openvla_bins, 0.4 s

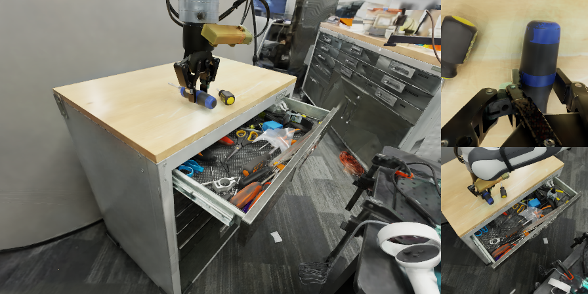R -60 -134 566, -7 83 55, -62 39 -68, 36. Camera 253, 7 -81 -58

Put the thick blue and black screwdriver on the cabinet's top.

128 133 131 129 127 128 0
